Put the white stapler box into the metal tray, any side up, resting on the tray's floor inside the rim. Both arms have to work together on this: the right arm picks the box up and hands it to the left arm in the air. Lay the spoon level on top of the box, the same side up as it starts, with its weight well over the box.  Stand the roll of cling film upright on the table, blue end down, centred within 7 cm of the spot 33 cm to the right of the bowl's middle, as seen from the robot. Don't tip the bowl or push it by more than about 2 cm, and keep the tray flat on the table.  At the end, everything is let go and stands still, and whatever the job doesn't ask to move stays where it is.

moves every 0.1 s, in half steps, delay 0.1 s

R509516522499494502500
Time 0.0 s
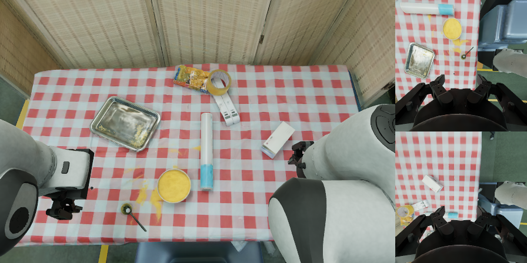C567 R553644276501600502501502400085e553562158 L427649271499600498503498400085e429562155

R517532545499488502500
R530558577496480507500
R534568593494474508500
R541572603494466512500
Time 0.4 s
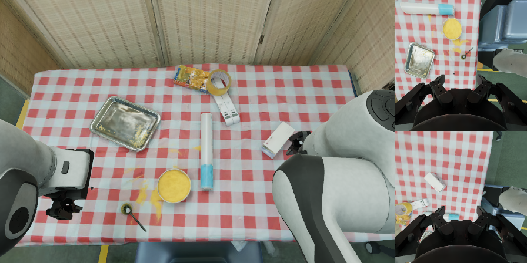C567 R558654289498600500515500401085e555558175 L427649271499600498503498400085e429562155

R540574608494462512500
R540574608493460514500
R540576610491458512500
R539576612493458514500
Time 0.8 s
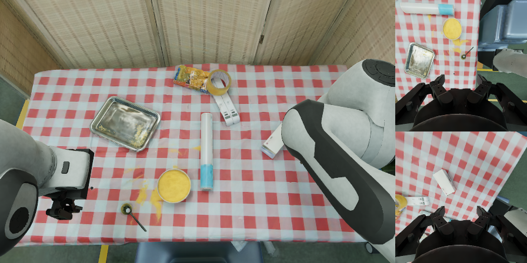C567 R567671311490599493544498410085e556558208 L427649271499600498503498400085e429562155

R540574610493460514500
R539576604493462514500
R540580602493464512500
R524586577494472510500
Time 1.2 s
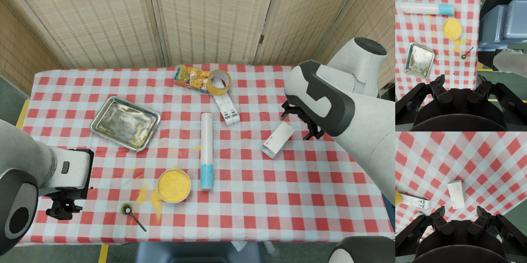C567 R575688332485598485568499427085e557569237 L427649271499600498503498400085e429562155

R512590551494478508500
R498568517497488505500
R494550501
R495520495
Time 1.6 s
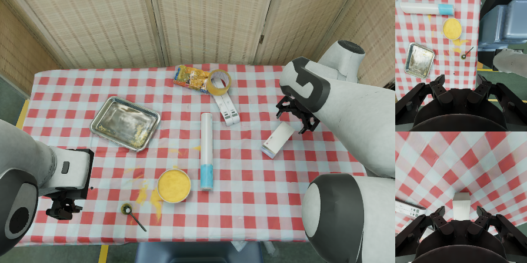C567 R576703338483597480575500434085e559580251 L427649271499600498503498400085e429562155

R497506497
hold
hold
hold
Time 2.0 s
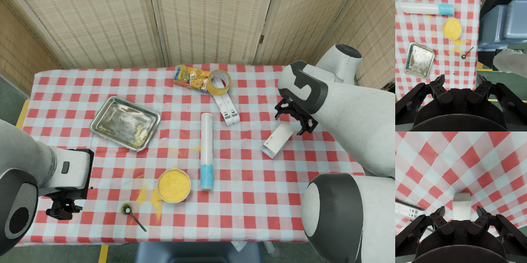C567 R576704338483597481575500434085e559580252 L427649271499600498503498400085e429562155

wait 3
R496516493
R493530489
R494528491500502500500
R497522495
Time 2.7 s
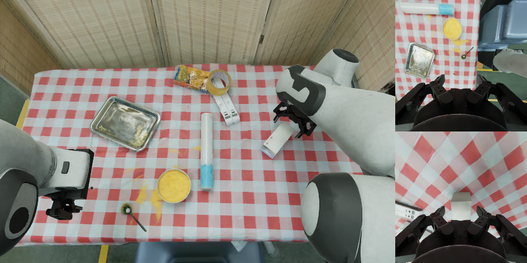C567 R575709336483596480575500434085e559581252 L427649271499600498503498400085e429562155

R497514497
R497518495
R497520497
R498516499
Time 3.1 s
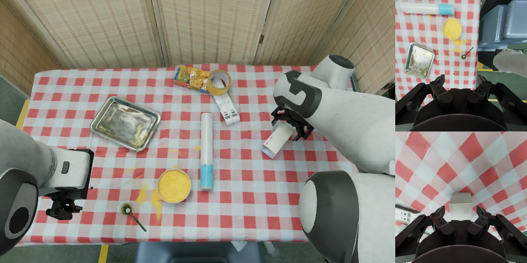C567 R574712335483596480575500433085e559582253 L427649271499600498503498400085e429562155

R498512499
R498512499
R498512499501502498500
R500508498
